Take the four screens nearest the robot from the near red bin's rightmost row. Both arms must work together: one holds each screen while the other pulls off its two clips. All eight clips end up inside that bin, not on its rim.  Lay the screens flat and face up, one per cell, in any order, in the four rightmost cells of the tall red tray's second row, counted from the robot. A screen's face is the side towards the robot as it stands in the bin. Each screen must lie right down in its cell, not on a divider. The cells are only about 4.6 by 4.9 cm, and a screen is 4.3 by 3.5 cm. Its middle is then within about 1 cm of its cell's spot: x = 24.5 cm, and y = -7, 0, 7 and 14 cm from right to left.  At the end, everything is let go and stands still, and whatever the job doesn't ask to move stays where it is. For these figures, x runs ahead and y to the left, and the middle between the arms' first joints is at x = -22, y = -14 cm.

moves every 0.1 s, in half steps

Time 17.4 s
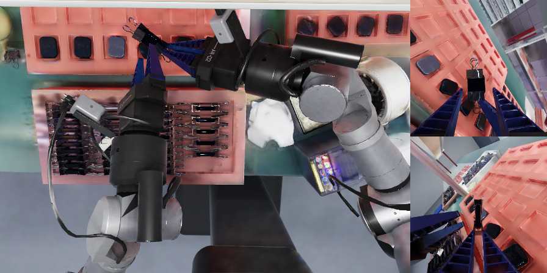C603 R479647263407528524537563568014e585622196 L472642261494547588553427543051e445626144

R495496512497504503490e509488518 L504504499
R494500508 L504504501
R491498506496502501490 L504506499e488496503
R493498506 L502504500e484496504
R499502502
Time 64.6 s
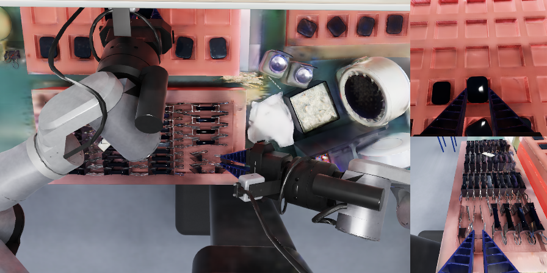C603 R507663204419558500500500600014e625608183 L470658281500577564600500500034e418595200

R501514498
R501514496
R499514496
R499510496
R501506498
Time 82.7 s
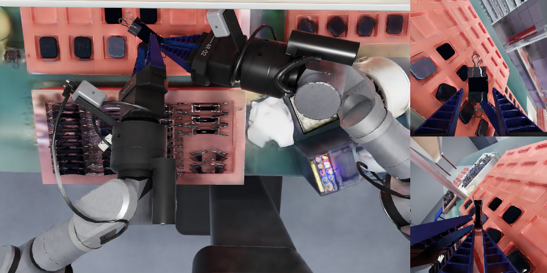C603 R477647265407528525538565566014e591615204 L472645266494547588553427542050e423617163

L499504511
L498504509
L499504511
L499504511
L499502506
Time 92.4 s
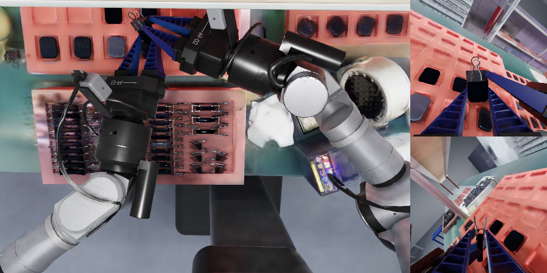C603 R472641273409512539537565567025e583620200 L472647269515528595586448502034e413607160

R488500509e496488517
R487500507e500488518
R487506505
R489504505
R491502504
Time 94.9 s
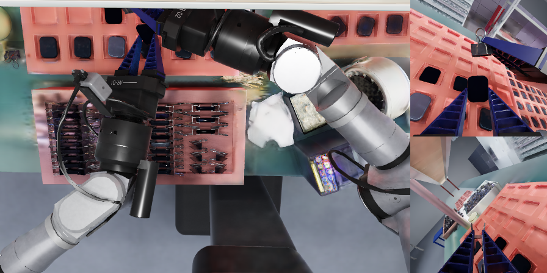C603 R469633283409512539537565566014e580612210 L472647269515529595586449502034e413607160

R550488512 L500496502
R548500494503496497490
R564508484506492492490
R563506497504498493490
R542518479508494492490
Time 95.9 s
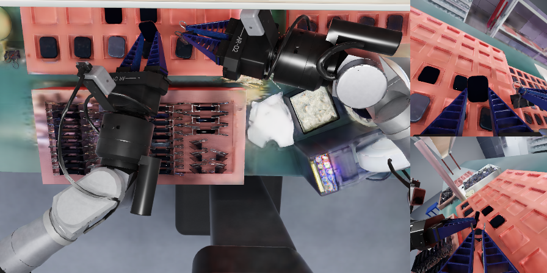C603 R490641268406523525533546582014e601611204 L473648270514535593588453504034e412606166

R525524444511486485490 L515502511491506513490
R525522436513486485490 L515504511489504513490
R522518437513486486490 L515502511489504513490
R522516437513486486490 L517502512489506513490
R523516437513486485490 L515504513487506514490
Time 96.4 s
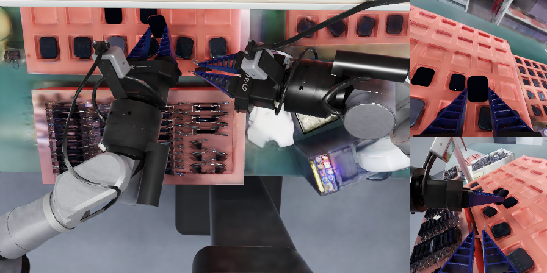C603 R495646252407534515526532591014e611608201 L477650272514547587593464505034e412604177

R522516437513486485490e532492480 L513502511489504513490
R520514437513486486490e528494479 L511502512489504513490
R522512437513486486490 L515506511487504514490
R522514437513486486490 L514504513489504513490
R521514433513486486490 L513506511487504514490
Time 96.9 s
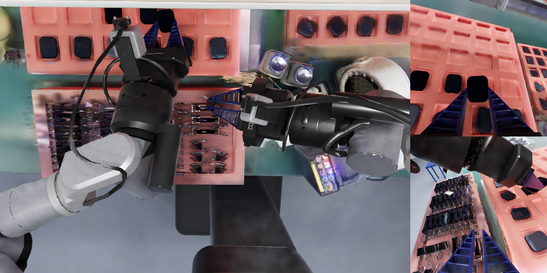C603 R500649237410543508517518597014e618605198 L480651275511557581597475505034e415602187

R523516433513486485490 L511506512487504514490
R521514435513486485490 L514504513489504513490
R521514435513486486490 L514506513487504514490
R521516433513486486490 L514506513487504514490
R519518436511486487490 L512504514489504513490
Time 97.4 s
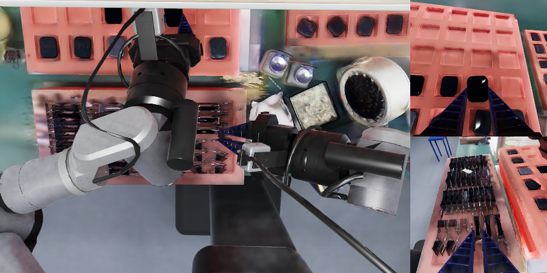C603 R506653218417555502504503600014e624602193 L484653278506569572599488504034e422601199

R513526452506490492490 L511510512489504513490
R509534469503496495490 L509512512489504513490
R507534478e498520474 L508510508490504511490
R504526483500500498490e499518478 L506508507492502508490
R504524493 L503510505493502506490
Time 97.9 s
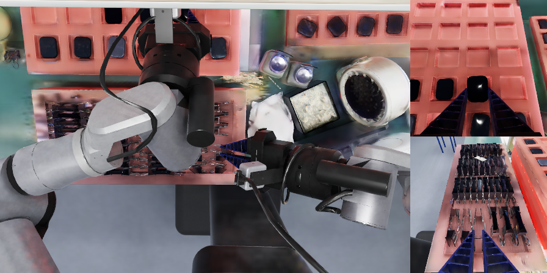C603 R507660210419559499499500600014e624605189 L486656280501575566600497501034e428600206

R502520501 L501510504
R502520501 L500510502
R500516502 L502508501499500502490
R502514500 L500508502
R502514500 L500506502499502502490
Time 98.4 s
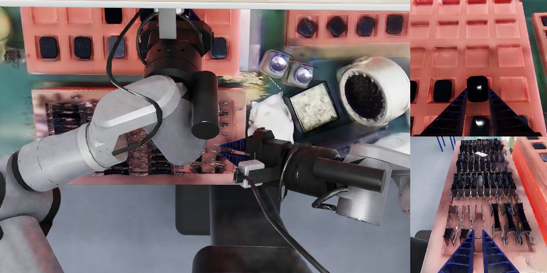C603 R507663210419559499499500600014e624606188 L487658281500576565600498501034e429601207

R502514501 L500508502
R502514501 L502508501499502502490
R502510501 L500504500
R502506501
R501502504
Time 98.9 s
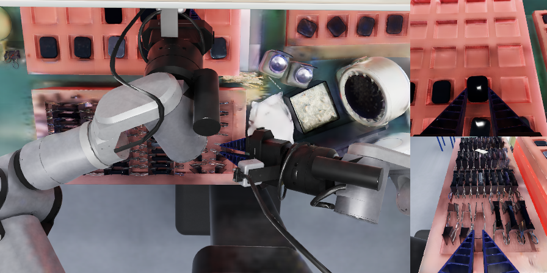C603 R507665210419559499499500600014e623607187 L487659281500576564600499500034e430601208

hold
hold
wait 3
R500502500500500500514
R500500500500500500508
R500500500500500500505
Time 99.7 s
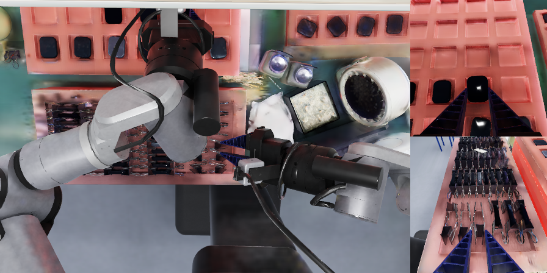C603 R507665210419559500500500600023e624607187 L487659281500577564600500500034e430601208

hold
hold
hold
R503484503 L502508500
R506468507 L502516501
R502472526 L502518500
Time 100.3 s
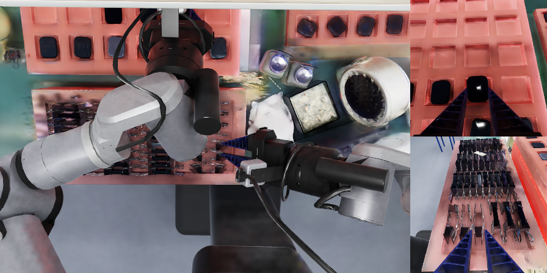C603 R508662211419559499500501600022e624605188 L487660281500577564600500500034e430601207

R498486535 L502516500
R499496537 L502512500
R498498527 L502510500
R499504521 L501506498496500499490
R498508515 L501504498494500499490
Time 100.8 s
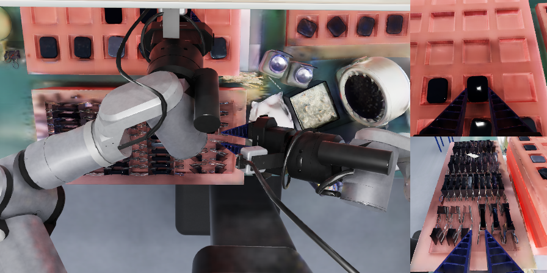C603 R508662217419559500500500600022e623604192 L487663281500578563600500500034e430602207

R499510511 L500500502494500499490
R499510506
R499508506 L500500502496500499490
R498508507 L500502500494500499490
R499504504 L500504502485498499490
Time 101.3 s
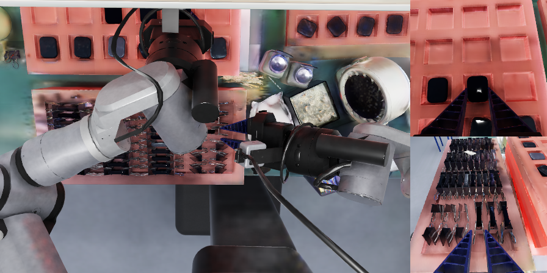C603 R508664218419559500500500600022e622605192 L487663280501582557600500499034e431601209

L500506502475498500490
L501502504484498500490
hold
hold
hold
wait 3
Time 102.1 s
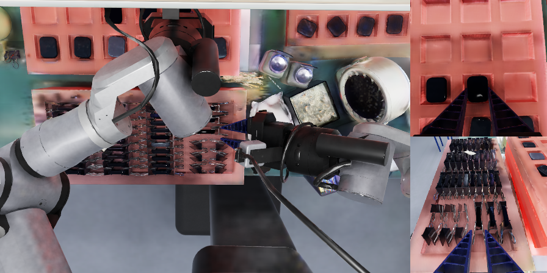C603 R508664219419559500500500600022e622605193 L487664281500587550600500500034e434599212

R500506500 L500500500502500500514
R500510500 L500500500502500500505
R498510499
R498510499
R500512498
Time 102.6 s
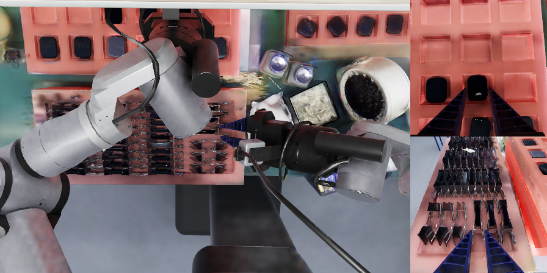C603 R508666219419559500500500600022e622605192 L487664281500587550600500500039e434599212

R500512498
R499510496
R499506496 L500496498
R497504497 L500492498
R495504497 L499490496
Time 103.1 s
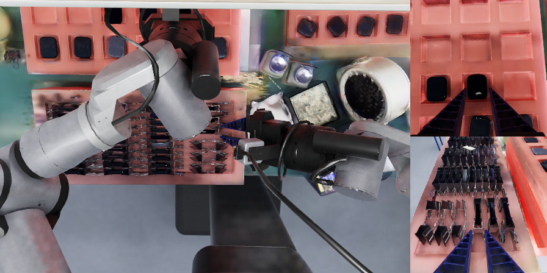C603 R507667219419559500500500600022e621606192 L487663280500586550600500500039e433599211

R497504497 L500488498
R498504499 L500486498
R498504499 L500486498
R495504497 L500488498
R495502497 L500488498
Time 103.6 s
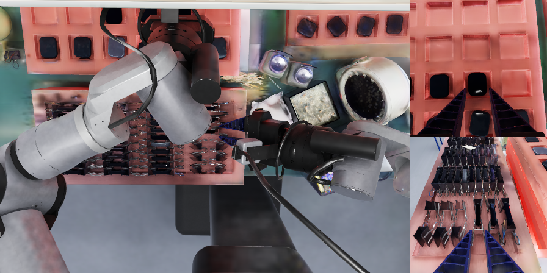C603 R506668219419559500500500600022e621607192 L487661279500587550600500500039e433598212

R497502497 L500488498
R497502497 L500488498
R497502497 L500488498
R497502497 L500486498
R497502497 L500490500
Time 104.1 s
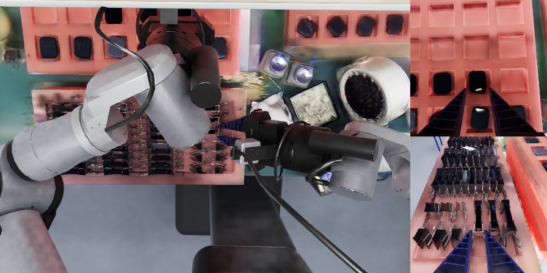C603 R506668219419558500500500600022e620607192 L487658279500586550600500500039e432597212

R499502496 L500496502
R501504498
hold
hold
hold
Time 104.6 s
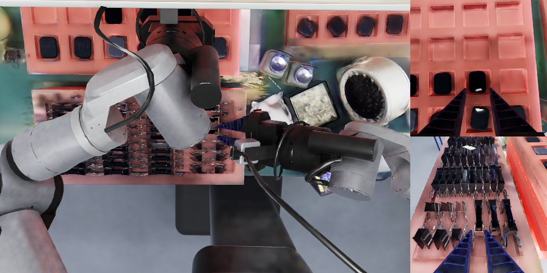C603 R506668218419559500500500600022e620607192 L487658279500586550600500500039e432597212

hold
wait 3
R500500500500500500485 L500500500498500500511
R500500500500500500485 L500500500498500500511
R500500500500500500493 L500498500500502500507
R500500500502500500494
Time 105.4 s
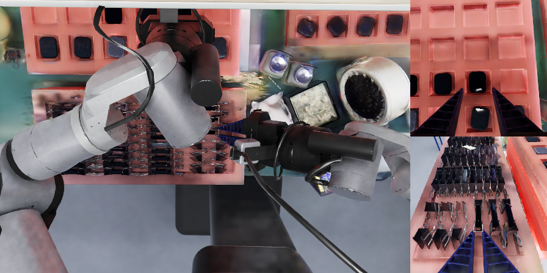C603 R506669218419559500500500600014e620607192 L487658279500587550600500500049e432597212

R500500500502500500494
R500498500500500500494
R500500500
R498474500 L488490493508490490500
R498450500 L478480485516478480500
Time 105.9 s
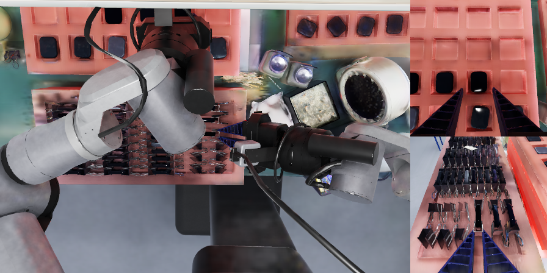C603 R506666217419559500500501600014e620607192 L485656278502585553600495505049e429598209

R496432507 L474476478517476477500
R496430509500500502490 L478476477517478477500
R487438530494508508490 L476476477517478477500
R477446549488514511490 L478478477516478480500
R481466542492510508490 L486486485509486487500
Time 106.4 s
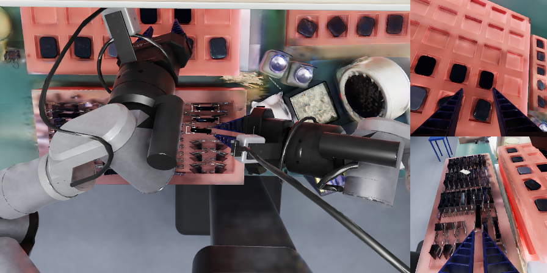C603 R503652223417555501506508600014e620604196 L479650273504575566594474523049e419601196

R479482548490512511490 L486486485509486485500
R472492561482518513490 L480480486514480482500
R478494555488516509490 L484486485511486487500
R478494555488516511490 L486486483511486485500
R472494562481518515490 L479480482514482482500
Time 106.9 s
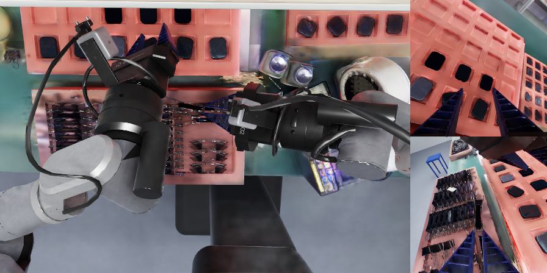C603 R497650235412547505517523596014e615607199 L474645270504566575584458533049e415602186

R479494557486514510490 L484488483509486485500
R479496557488516509490 L484486485509486485500
R471494565482520513490e458524506 L480478484514480482500
R478496553486516510490e464522503 L484486485511486485500
R478496551484516512490 L487488482511486485500
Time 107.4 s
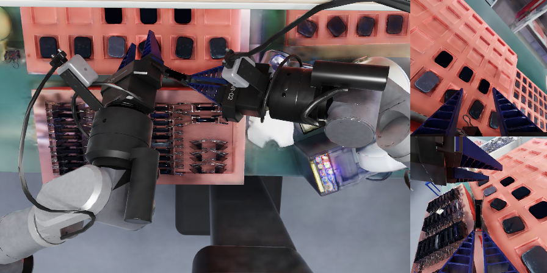C603 R490650249409539511527538588014e606611202 L470641267501557582572443539049e413605175

R471496557479520515490 L479482482514480482500
R480494546486516510490 L490490484509486485500
R480492538488514509490 L499498486509486485500
R474490537486514510490 L503500487511484485500
R474490535486514510490 L504508483507486486500
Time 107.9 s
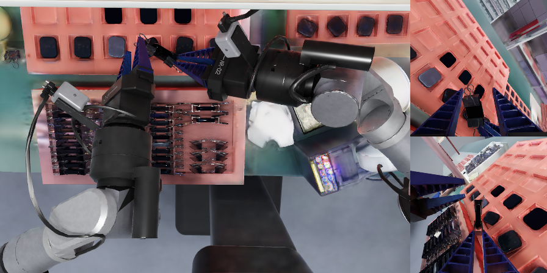C603 R484649258407533518534554577014e598614203 L467639263495549587558430542049e416610165

R485490524493510506490 L504504491504492491500
R488492517495508505490 L511508493501498496500
R486492518493508506490 L515510494501498498500
R483492516493508506490 L517514494
R488490517495506505490 L513512495
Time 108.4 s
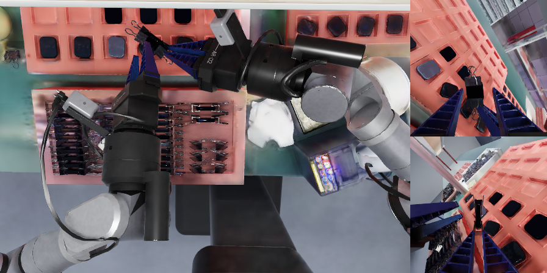C603 R480648262407530522536561570014e594615204 L470641262495547588554427542049e419614162

R491492513497504505490 L509508496501498498500
R493492512497506503490 L508508498
R493494512497506503490 L509510496
R492494508499504502490 L509508496
R492494508497504503490 L507508496
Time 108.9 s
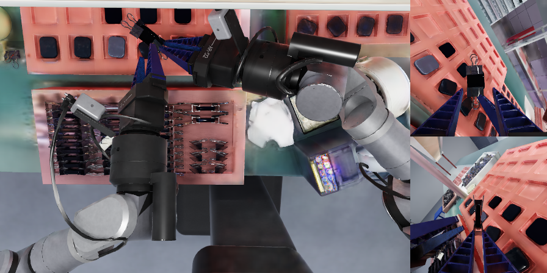C603 R478647264407528525538565566014e592615204 L472642261495546588553426542049e422616161

R496496507 L504506499
R497496505
R499496504
R499494502
R500496502
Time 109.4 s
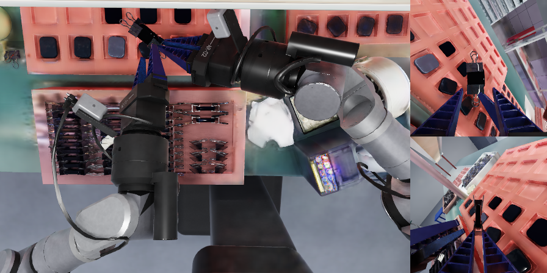C603 R478647264407528525538565566014e591615204 L473642261494547588553426542049e422616161

R500496502
R500496502
hold
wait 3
L499506511
L497512521
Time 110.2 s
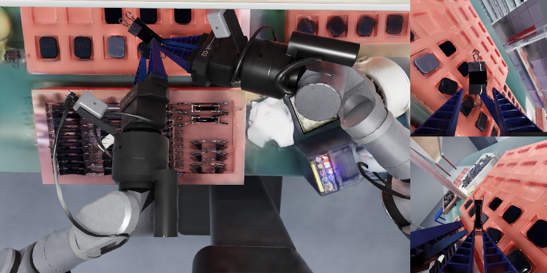C603 R478646265407528525538565566014e591615204 L473644262494547588553427543049e422616161

L496510524
L498504515
L499502511
L499502513
L497504513
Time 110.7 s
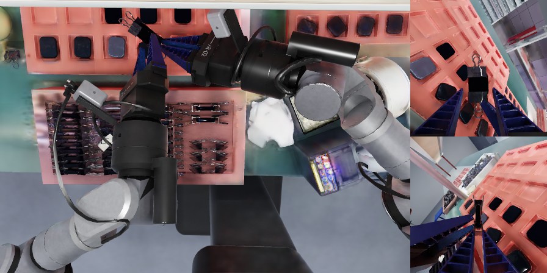C603 R478646265407528525538565566014e591615204 L472645266494547588553427543049e423617164

L499502513
L499502511
L499502511
L499504511
L499502506
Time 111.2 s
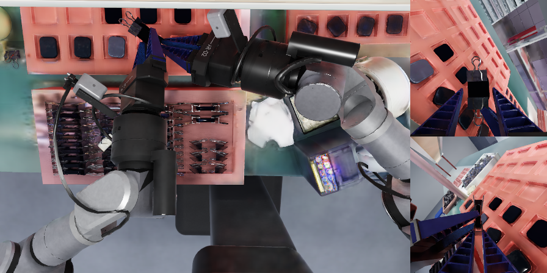C603 R478646265407528525538565566014e591615204 L472647268494547588553427543049e423617165

hold
hold
hold
L500498502500500498470
L500498502500500500470
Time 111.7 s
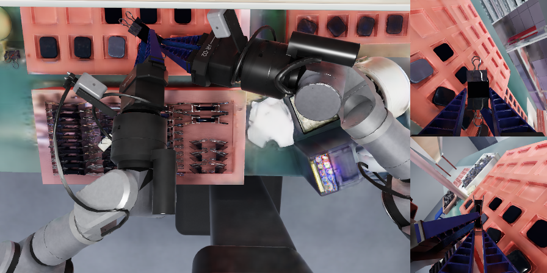C603 R478646265407528525538565566014e591615204 L472647268495547588553427543036e423617165

L498498500500500500482
L500500500500500500487
L500500500500500500487
L500500500500500500487
R505502497
R510504491498502499490
R514506488
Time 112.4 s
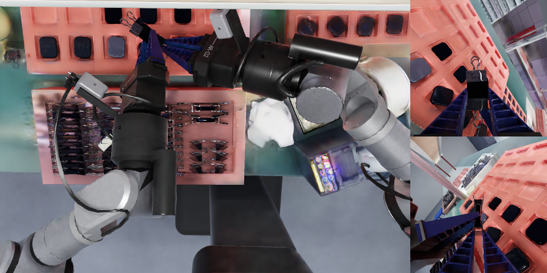C603 R479646264408528526539565565014e593615204 L473646268496547588553426542034e423617165

R515508484498502499490 L494500501
R518510479497504497490 L490500502
R521510476 L484500504
R523514470 L479500505501494504490
R524512471 L492502502
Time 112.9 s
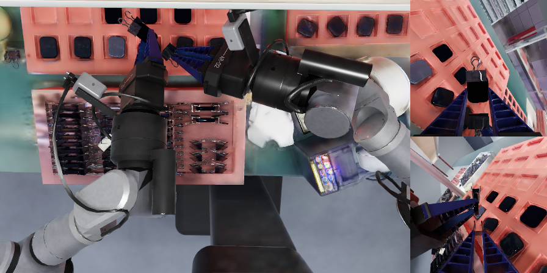C603 R484648260409530528541565564014e599615201 L472646269495547588553426542034e423617165

R524508471509490494490
R523508470518480487490
R520506464521478486490
R517504461523478486490
R512508450523476484490 L500500500504508507490
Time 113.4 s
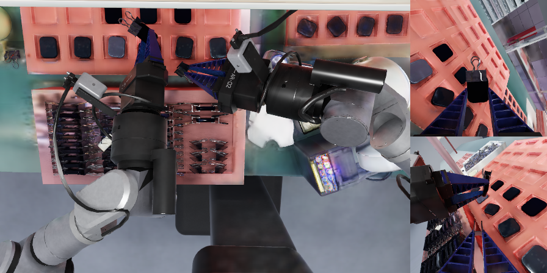C603 R490649251409536518535548580014e606613200 L472646269495546588553426542034e423617165

R507508447523476484490 L500500500508514515490
R504508441523476486490 L500502498509516518490
R506508439523476486490 L502502500511518518490
R505508437521476485490 L500504500511518518490
R503508437523476484490 L498506499509518518490
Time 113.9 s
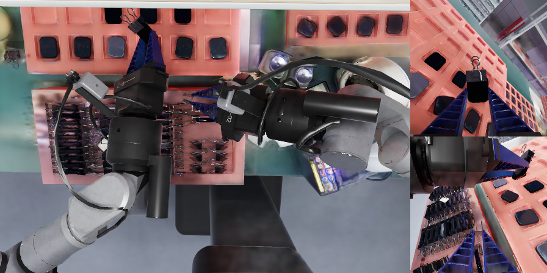C603 R492652237412546508522525594014e610610200 L472646269502538593569433526034e418613162

R503508437523476486490e507500494 L500504498509518518490
R505508435521476486490e504502493 L500502500509516518490
R507512436521476485490 L502502500509516518490
R505514435521476485490 L502502500509518518490
R503508460513486493490 L500504498505510511490
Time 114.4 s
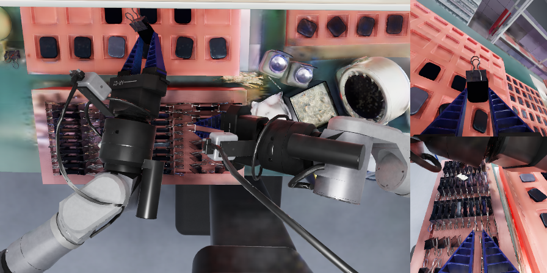C603 R493654223418557501504504600014e612609199 L472646269510531594581443510034e414608161

R500518473505492497490 L498502499504508507490
R503532479505494497490 L502500500504510509490
R500534473 L498502500504508509490
R501528479501498498490 L500500500504508507490
R501522485 L500502500503504503490
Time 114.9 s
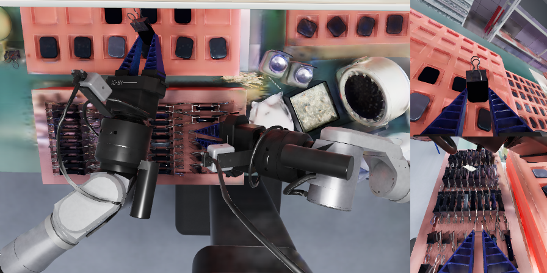C603 R494660218419558501500499600014e612611197 L472647269515529595585448502034e412606161

R500520492
R499518494
R499516494
R499514496
R499514496
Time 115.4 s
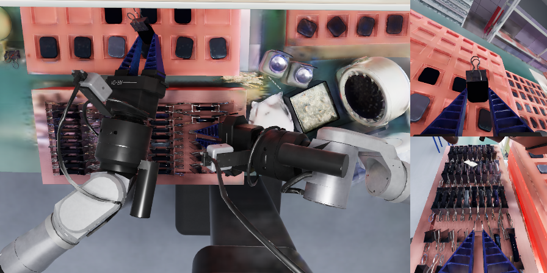C603 R493664217419559501500499600014e611612196 L472647269515528595585448502034e413607160

R499512494
R501512494
R501508496
R499504496
hold
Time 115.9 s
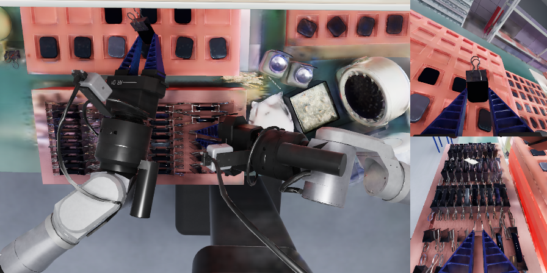C603 R493665217419559500500500600014e611613195 L472647269515528595585448502034e413607160

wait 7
R500500500500500500514
R500500500500500500513
R500500500500500500509
hold
hold
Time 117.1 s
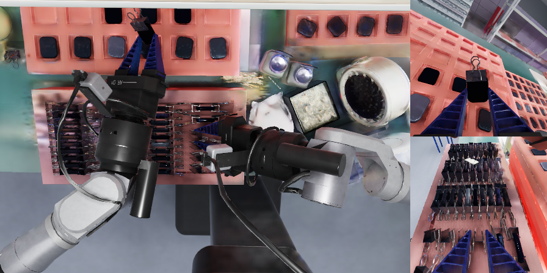C603 R493666217419559500500500600025e611612195 L472647269515528595585448502034e413607160

hold
R502476501
R505452503
R499436529494508510500
R495438547488516517500
R493456565486522518500
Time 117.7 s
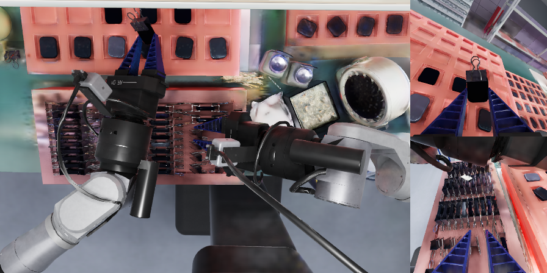C603 R493655220416554501505506600025e613610197 L472647269515528595585448502034e413607160

R491472570482522521500
R489478573481524521500
R490480575481524521500
R489478571481524523500
R491480572482526521500
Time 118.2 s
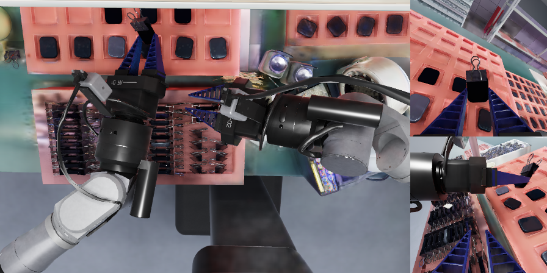C603 R490648239408536513524528593025e610612197 L472647269515528595585448502034e413607160

R491478570481524521500
R491478570481524521500
R492480574481526521500e467526490
R491478570481524521500e462526489
R489478571481524521500
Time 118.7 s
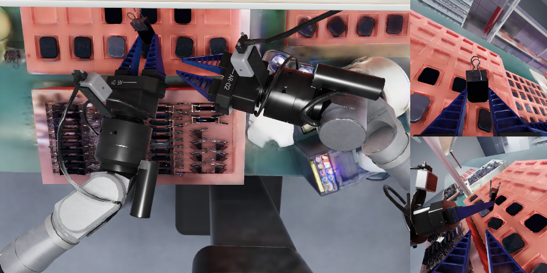C603 R486643256406521528535550579025e602617195 L472647269515528595585448502034e413607160

R487480573481524521500
R493488545489514513500
R481492542492510510500
R467488549490512511500
R471490542494510508500
